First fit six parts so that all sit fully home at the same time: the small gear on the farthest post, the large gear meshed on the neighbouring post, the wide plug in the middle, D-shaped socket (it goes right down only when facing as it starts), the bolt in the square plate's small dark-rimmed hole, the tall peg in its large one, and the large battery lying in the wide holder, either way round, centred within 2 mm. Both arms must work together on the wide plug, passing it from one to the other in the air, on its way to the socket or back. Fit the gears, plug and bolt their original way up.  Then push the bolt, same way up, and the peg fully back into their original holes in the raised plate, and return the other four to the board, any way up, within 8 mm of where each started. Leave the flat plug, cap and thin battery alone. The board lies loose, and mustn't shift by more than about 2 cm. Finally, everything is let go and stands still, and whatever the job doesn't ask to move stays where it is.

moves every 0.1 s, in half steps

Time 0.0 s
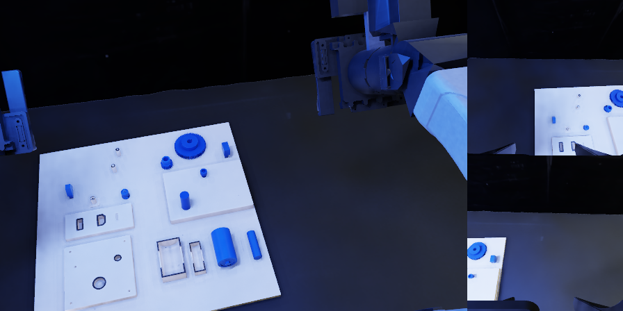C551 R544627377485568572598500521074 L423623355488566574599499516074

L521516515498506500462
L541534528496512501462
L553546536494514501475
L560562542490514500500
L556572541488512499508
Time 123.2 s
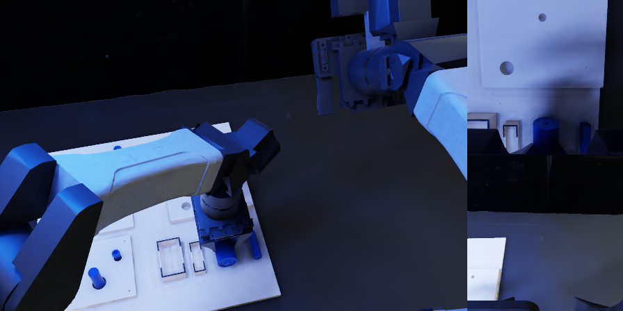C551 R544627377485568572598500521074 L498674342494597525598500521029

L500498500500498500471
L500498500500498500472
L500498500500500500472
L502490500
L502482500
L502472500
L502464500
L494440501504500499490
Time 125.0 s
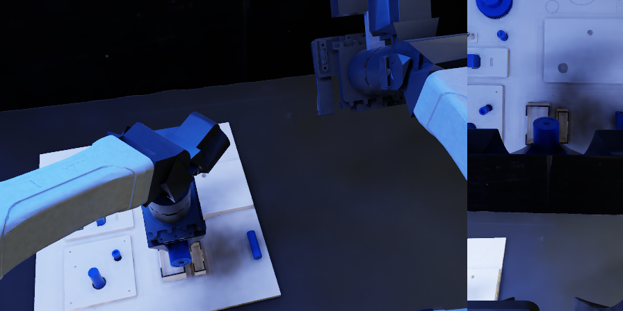C551 R544627377485568572598500521074 L480663336491594533597502523029

L486502509513504499490
L488502510511502498490
L491498512511502498490
L495494513511502496490
L497494512511502496490
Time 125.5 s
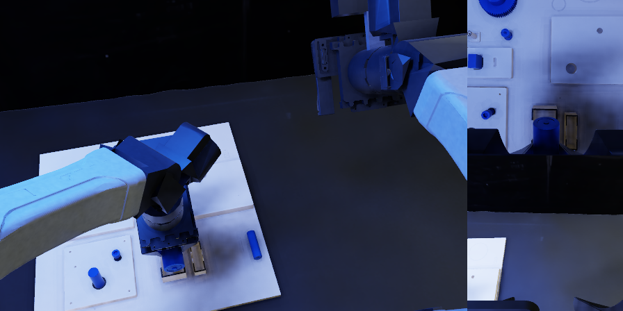C551 R544627377485568572598500521074 L478667336490593535597502522029

L500494510509502498490
L502494511509502498490
L502492511509502498490
L500492508507502497490
L500490508506502499490
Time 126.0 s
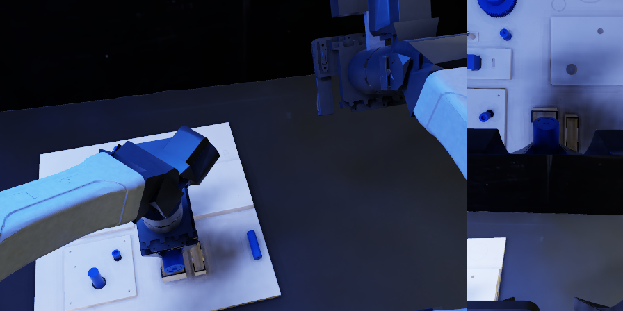C551 R544627377485568572598500521074 L478668336491593536597501522029

L500488508506502499490
L500488508506502499490
L500488508
L501488506
L501490504
L502494502
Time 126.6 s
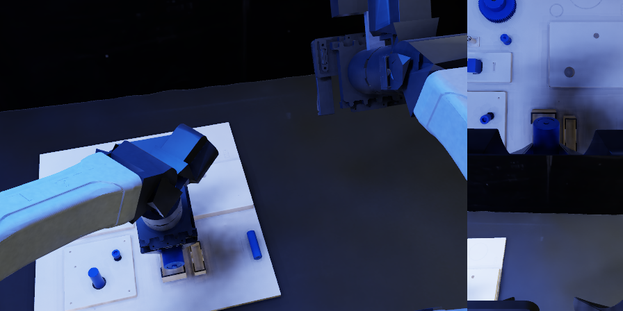C551 R544627377485568572598500521074 L478667337491592538598500521029

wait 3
L498506498496500499490
L497510495493500496490
L497514493491500496490
L498520491489500495490
L500522490486502497490
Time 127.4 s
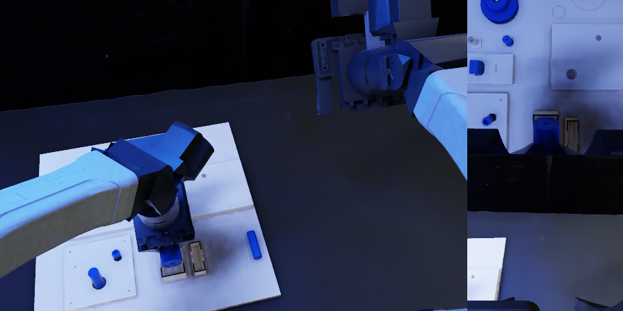C551 R544627377485568572598500521074 L477667338492592538598500522029

L501526488484502497490
L501526488486502497490
L503526488486502497490
L502522490488502497490
L502520490490500500490
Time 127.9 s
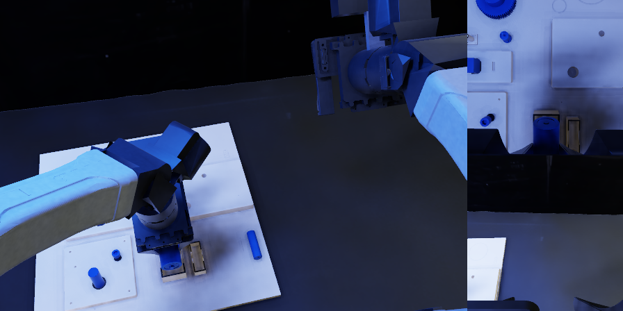C551 R544627377485568572598500521074 L476668337493593535598499521029

L502518490490500500490
L502516490492500500490
L502516490492500498490
L502514492492500498490
L501508494
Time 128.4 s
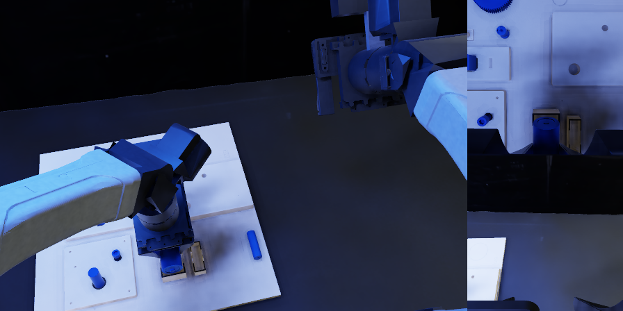C551 R544627377485568572598500521074 L477669337494594532598499521029

L501506496
hold
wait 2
L497500505496500501490
L497502512492500500490
L497502514490500500490
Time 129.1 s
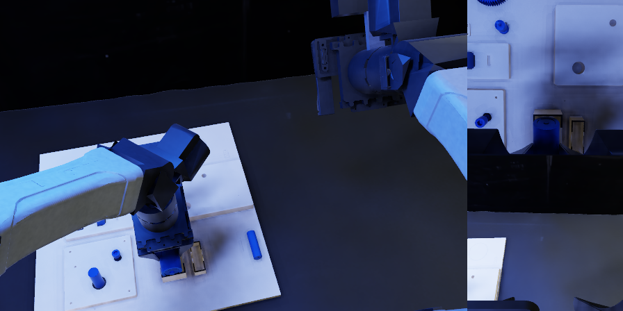C551 R544627377485568572598500521074 L476672337494596528597500522029

L501498513490502498490
L501496506494502499490
L501500504
L501502504
L501504504
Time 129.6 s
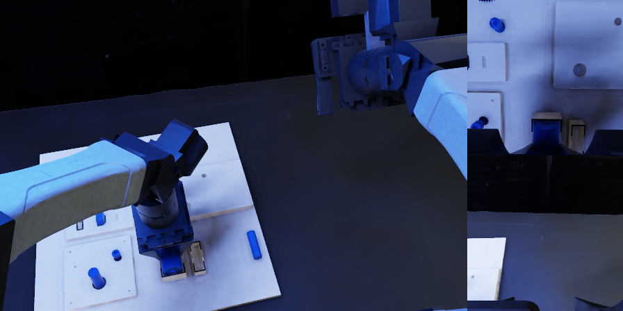C551 R544627377485568572598500521074 L476673337495597524597500522029

L501506504
L502508500
L502506500
L502506502
hold
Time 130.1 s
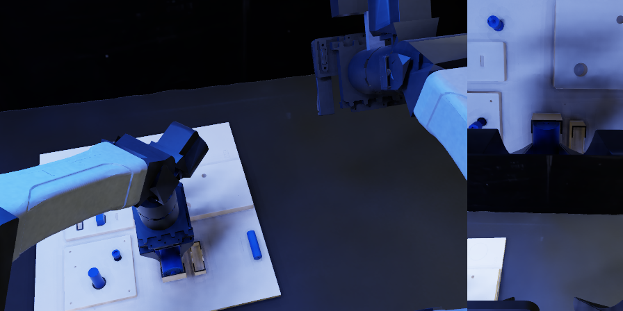C551 R544627377485568572598500521074 L477674337495597524597500522029

hold
L500498500502502500523
L500494500500500500523
L500482500500500500522
L498470500
L500456500
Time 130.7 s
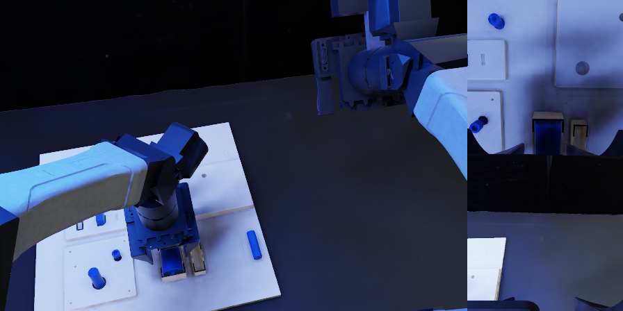C551 R544627377485568572598500521074 L476673336494597523597501522052

L502442502
L495428503506504499500
L484418497508506500500
L466428486513514499500
L449442480516522500500
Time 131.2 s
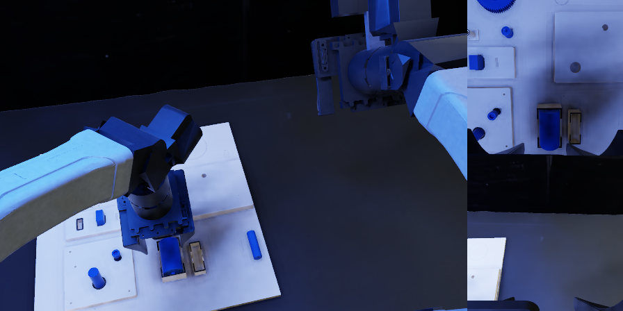C551 R544627377485568572598500521074 L474663336496596527598499519052

L430464472520530500500
L421484466520536502500
L423490470524540503500
L431488480526542502500
L456486494525534499500
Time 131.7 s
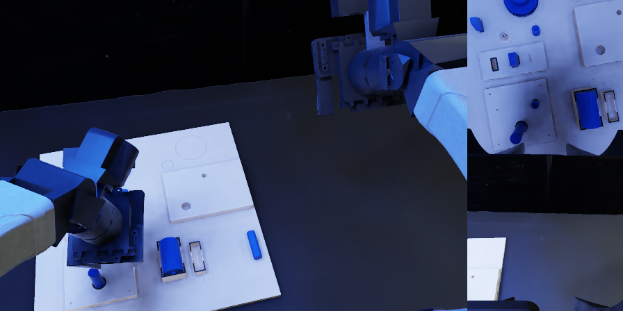C551 R544627377485568572598500521074 L458662328500593537600499502052

L466486498523532499500
L471490500520530500500
L468492495518526500500
L474490496514522501500
L484496500513520499500
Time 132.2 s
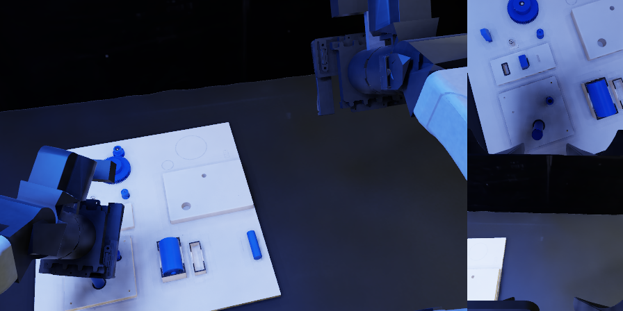C551 R544627377485568572598500521074 L451661325506589545599499489052

L489500502510518500500
L490506500510514500500
L492504500510512500500
L491502502511510498500
L491502504511510498500
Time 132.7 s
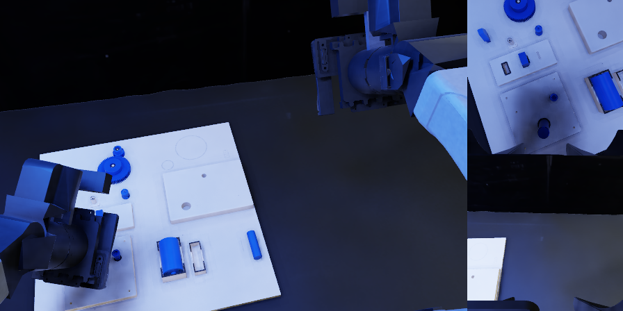C551 R544627377485568572598500521074 L448664324508588546599500483052

L493500505511508498500
L499496506508508500500
L503492507506506499500
L502492509506504499500
L502492509506504499500
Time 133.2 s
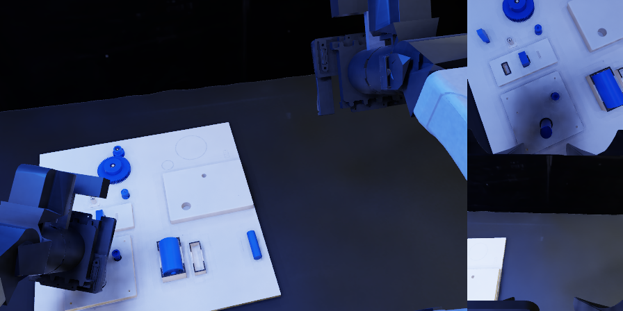C551 R544627377485568572598500521074 L448665324509588547598500480052

L503492507506502499500
L501492506
L501494504
hold
hold
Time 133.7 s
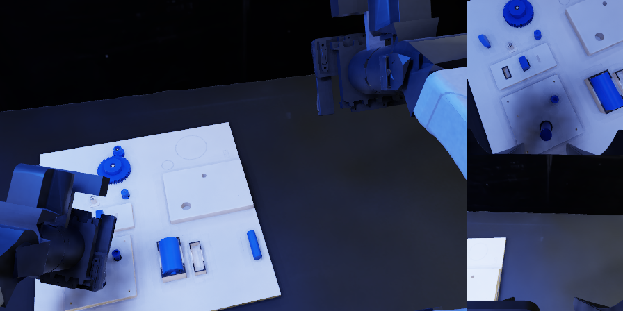C551 R544627377485568572598500521074 L448664325510586549598500480052

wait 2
L503514505500500500482
L505528507500500500482
L504536509498500500493
L503538507496500499507
L504530509
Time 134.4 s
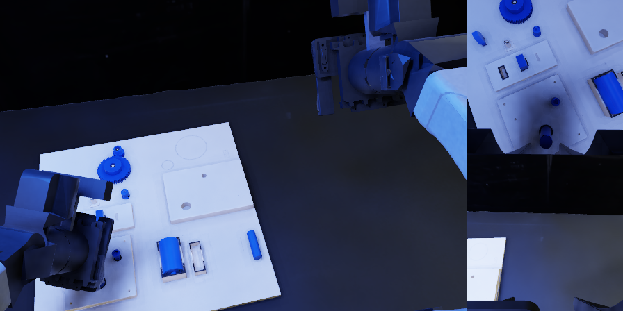C551 R544627377485568572598500521074 L448668326510587549598500480034

L504526509
L504524509
L503522505
L502522502
L502522500
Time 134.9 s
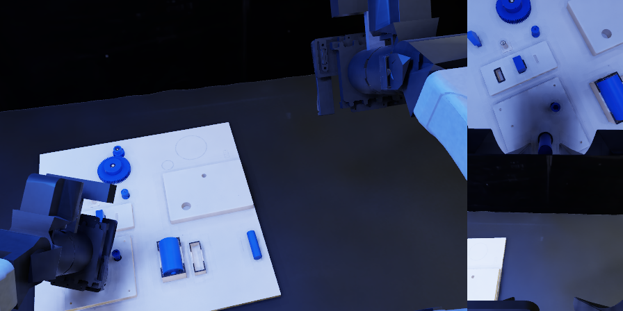C551 R544627377485568572598500521074 L449671327511586550598500479034

L500520500
L500516498
L500512498
L500510498
L501510496
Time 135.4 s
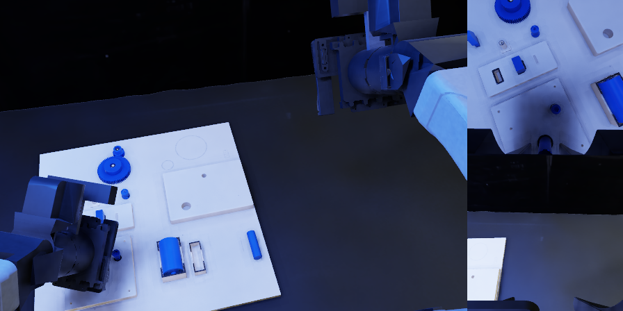C551 R544627377485568572598500521074 L449673328511586550598500479034

L501510494
L499508494
L499506496
hold
hold
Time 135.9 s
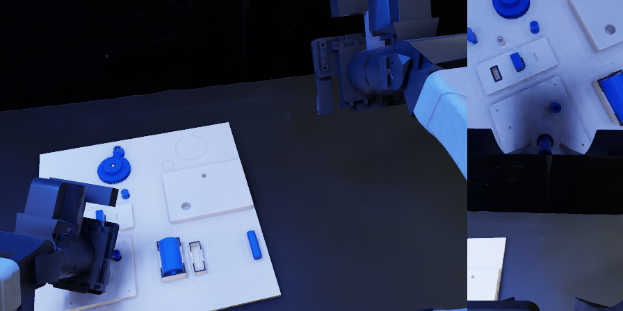C551 R544627377485568572598500521074 L449674327511587549598500479034

hold
hold
hold
L500498500500500500465
L500500500500500500465
L500500500500500500479
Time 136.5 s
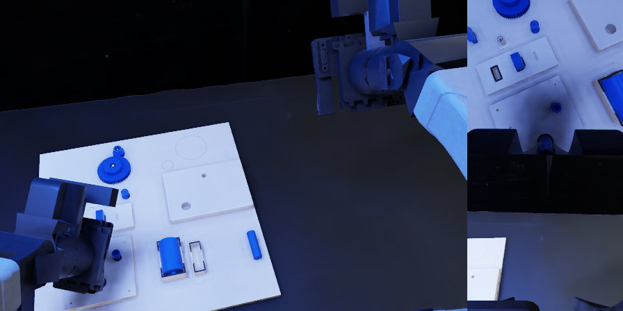C551 R544627377485568572598500521074 L449674327510587549598500479013

L502500500500500500487
L502498500500500500487
L500498500500500500487
L500492500
L500486500
L500480500
L500472500
L500466500
L500462500
L507442508500502500490
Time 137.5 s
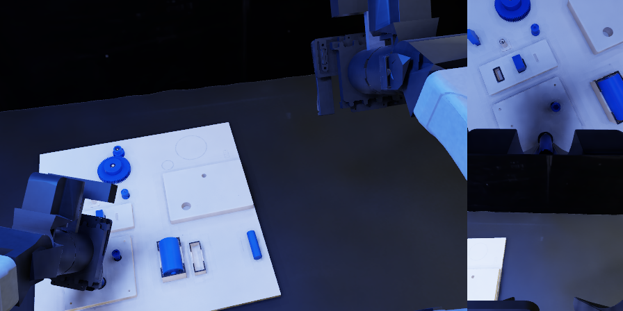C551 R544627377485568572598500521074 L449671327510587548598500479013

L513422513498502502490
L531426534495506503490
L547446547489510504490
L533480528487506505490
L533494528484504507490
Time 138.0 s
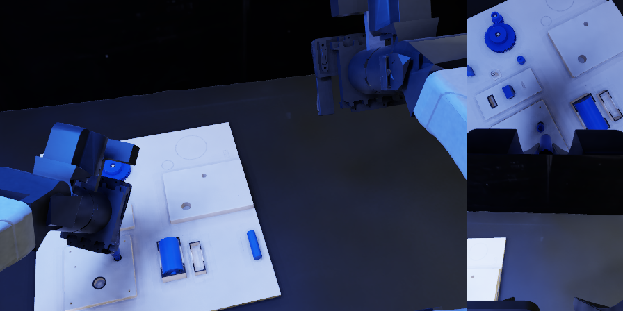C551 R544627377485568572598500521074 L456661335514588545596499472013

L537494535486504507490
L548490552488506508490
L552486561490508506490
L550486560490508506490
L547488556490508506490
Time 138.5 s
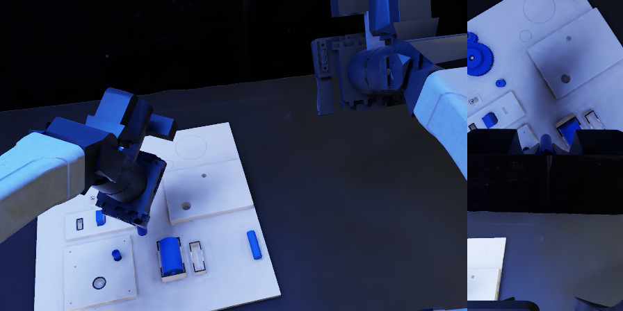C551 R544627377485568572598500521074 L467661346514592536594499466013

L549490554488510508490
L550492552488510508490
L548492550488510508490
L542496542488510508490
L534500530488510508490
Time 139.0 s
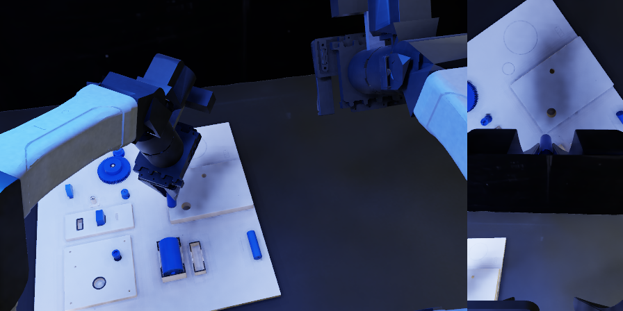C551 R544627377485568572598500521074 L477661359514594530592499460013

L526502522488510508490
L516512510490508506490
L510516502492506507490
L504518499495506505490
L506516501495504503490
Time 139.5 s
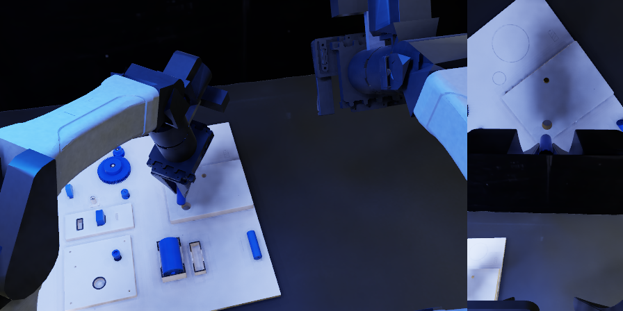C551 R544627377485568572598500521074 L480665362513596525591499458013

L505514505
L507510508
L507508508
L507508508
L506506510
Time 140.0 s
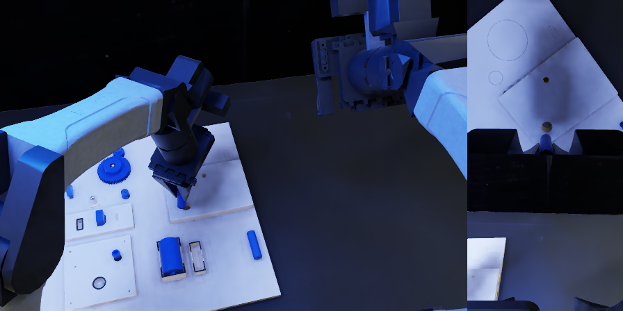C551 R544627377485568572598500521074 L480667361512596524591499458013

L507508508
L505508505
L503508503
L504508501
L504508501
L502508500
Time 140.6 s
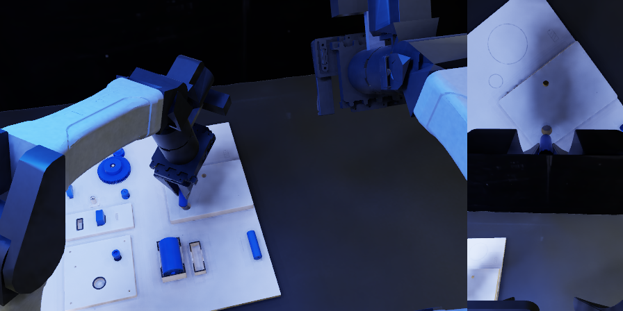C551 R544627377485568572598500521074 L481667362513596525590499457013

L502506498
hold
hold
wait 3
L498506502
L497510503498498502490
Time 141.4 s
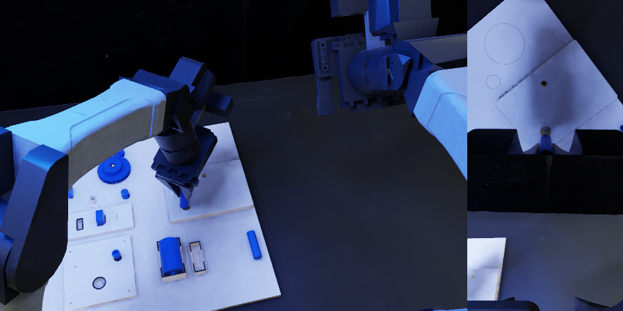C551 R544627377485568572598500521074 L481668362513596524590499456013

L497512505
L497512505
L499506506498498502490
L498502508
L498504508
L498506508
L500506508
L500506510
L502506511
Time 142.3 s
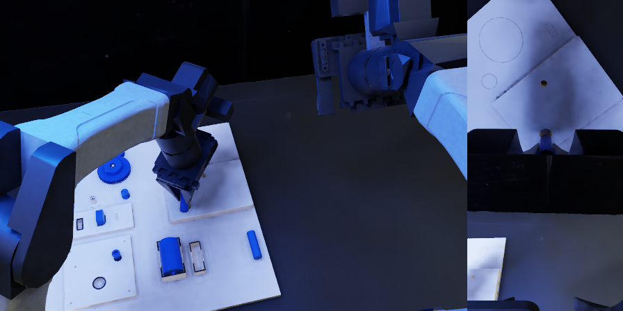C551 R544627377485568572598500521074 L481670362512597522590499456013

L501506513
L501506513
L501506513
L502506511
L500506508
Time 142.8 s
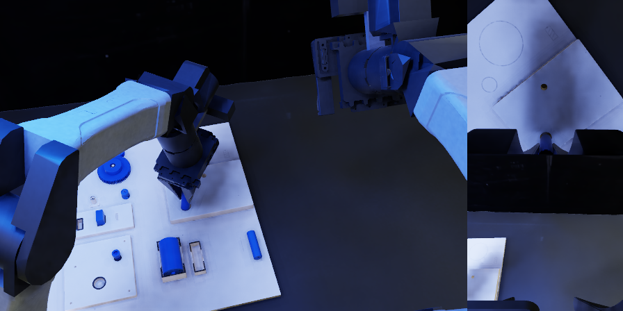C551 R544627377485568572598500521074 L482671363512597522590500456013

L499506506
L499506506
L499504504
L500504502
hold
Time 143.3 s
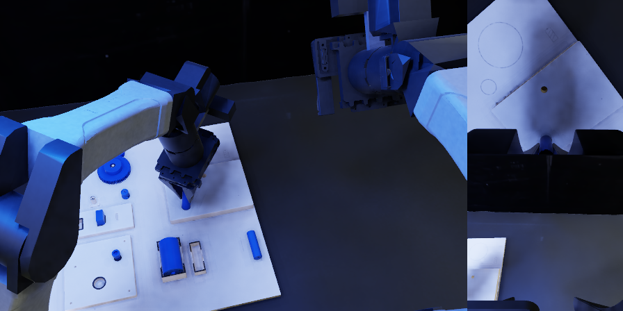C551 R544627377485568572598500521074 L482672364511597522590500456013

hold
L500498498509500496490
L501498496518500492490
L499498496527500488490
L497498495532500485490
L497498495532500485490
L497498495532500485490
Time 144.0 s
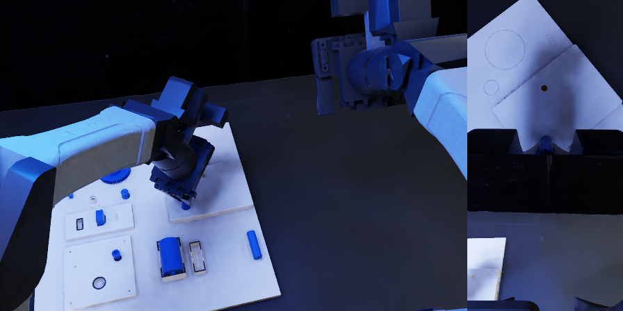C551 R544627377485568572598500521074 L481673363519591538590500456013

L498498498523500491490
L498498498513500495490
L498496500509500498490
L498500500507500497490
L498500500507500497490
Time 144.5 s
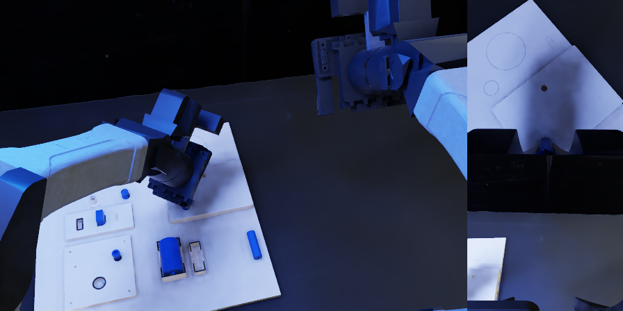C551 R544627377485568572598500521074 L481674362521588543590500456013

hold
hold
hold
hold
L498496500502500500539
L500494500500500500539
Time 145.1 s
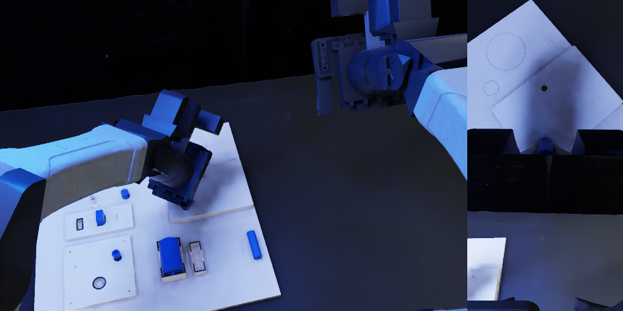C551 R544627377485568572598500521074 L481674362521588543590500456028

L500480500500500500534
L500462500500500500513
L500442502
L500430502
L498424498
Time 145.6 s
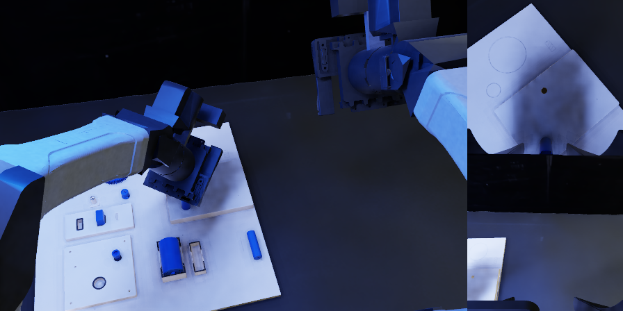C551 R544627377485568572598500521074 L482671363521588542590500456052

L497420493
L495416485502496498500
L493414478502490498500
L490428463498478500500
L488444452494468501500
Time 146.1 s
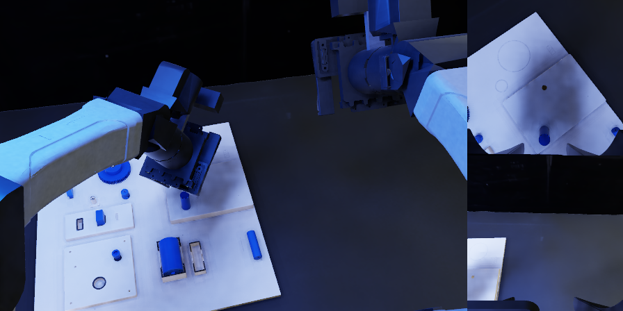C551 R544627377485568572598500521074 L482662361519589541592498461052

L486460442491462502500
L483470437489456502500
L479472436489452502500
L476478433487450503500
L474486431487450503500
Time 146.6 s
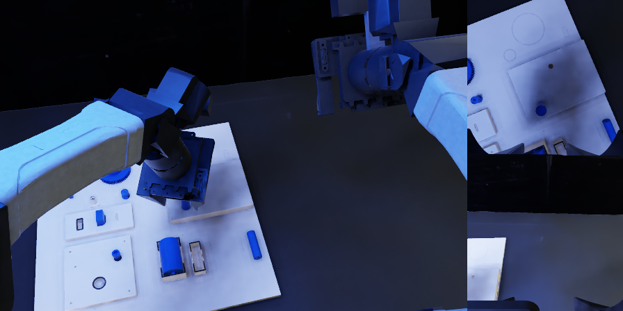C551 R544627377485568572598500521074 L481660352509593536599497485052

L475490429487450505500
L475498427487452503500
L477504429487452503500
L478520442491458502500
L481526457493466503500
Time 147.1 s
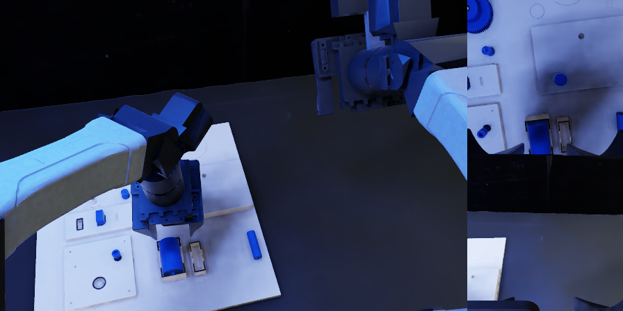C551 R544627377485568572598500521074 L479664342498596527600499509052

L487528468498476502500
L493520484504482499500
L497512493506488499500
L500508500509492498500
L503506507509494498500
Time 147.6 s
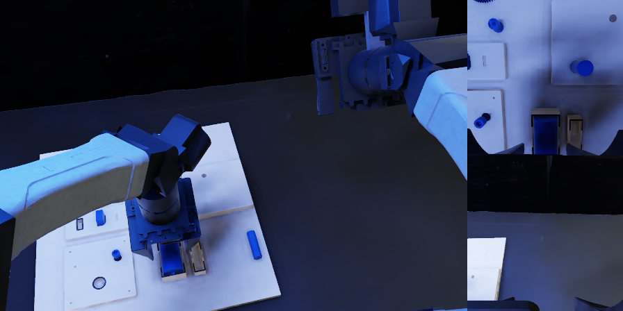C551 R544627377485568572598500521074 L477671337494597522598501520052

L501510504509496498500
L499506504508498500500
L498508502506500499500
L500508502506500501500
L500510502
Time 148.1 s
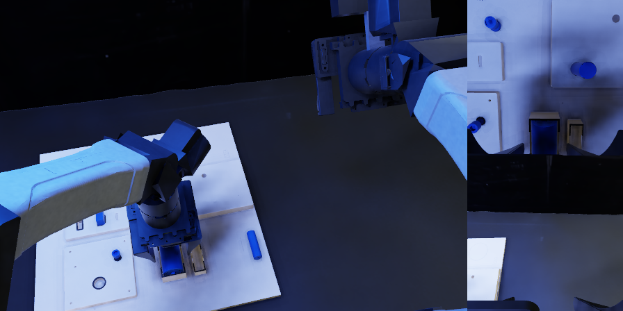C551 R544627377485568572598500521074 L477673337495597523598500521052

L498510502
L496504501
hold
L498496502
L496496501
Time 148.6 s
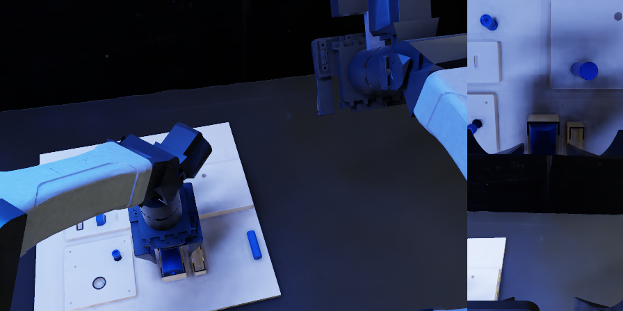C551 R544627377485568572598500521074 L477675337495597523598500521052

L496496499
L496496499
L500492502
L502490502
L503488505
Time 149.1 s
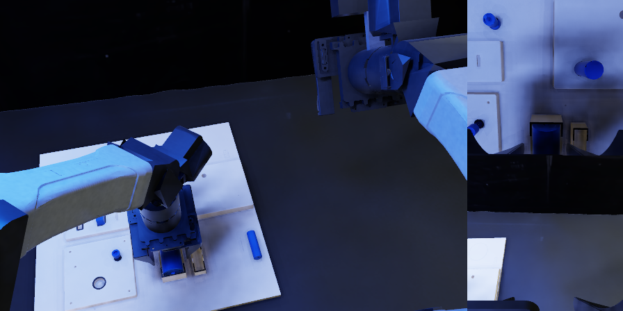C551 R544627377485568572598500521074 L477675337493597524598501521052

L502490502
L502494502
L500498500
hold
hold
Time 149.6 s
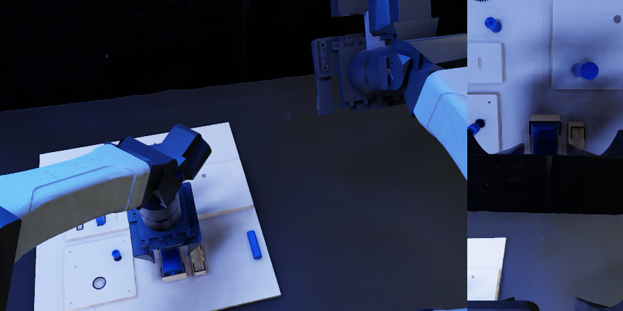C551 R544627377485568572598500521074 L477674337494597525598500521052

L500502500500500500460
L500500500500500500460
L500500500500500500461
L502500498500500498471
L502500498500500498472
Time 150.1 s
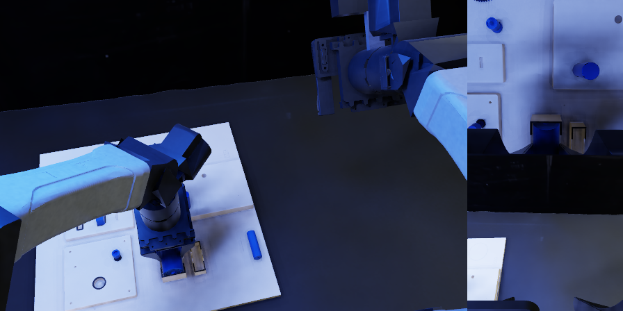C551 R544627377485568572598500521074 L477674337494596526598501521029

L502500498500500498472
L502488500
L502476500
L502464500
L502456500
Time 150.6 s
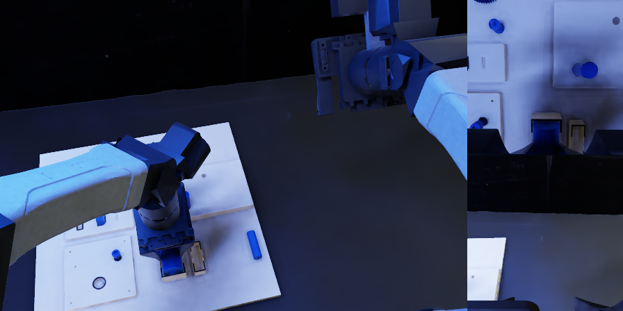C551 R544627377485568572598500521074 L477672337494596526598500521029

L502450500
L500450498
L504450499
L509448498
L521458498
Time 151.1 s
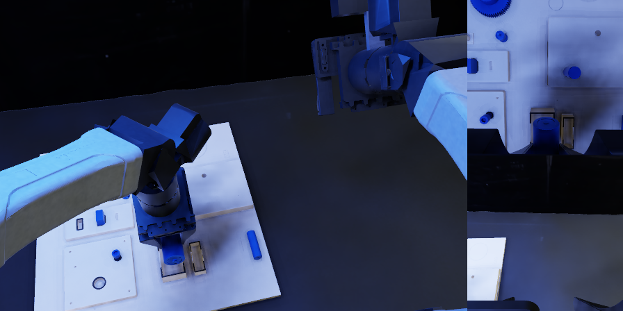C551 R544627377485568572598500521074 L478664338495596528598499521029

L531470499
L553486502495500503490
L568502507493498505490
L562512508492498507490
L557524509492496507490
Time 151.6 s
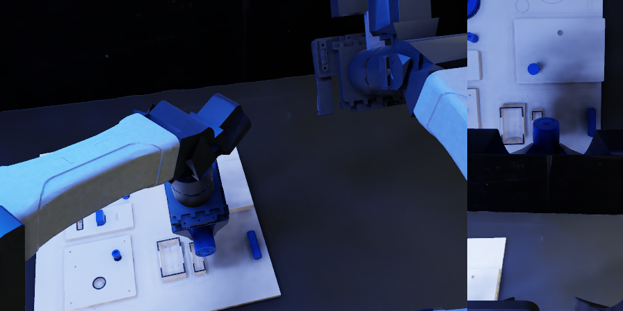C551 R544627377485568572598500521074 L491661340498596528598497519029

L547526508494494507490
L535524508496494507490
L521532505497496505490
L509534504497496505490
L506538510
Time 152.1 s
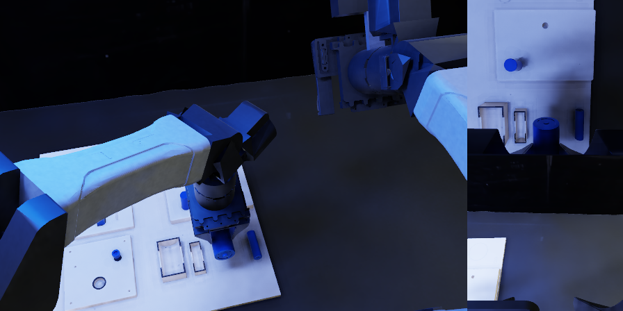C551 R544627377485568572598500521074 L498665341496596526598498521029

L508542510
L507540508
L503534505
L500532502
L496534501499500506490
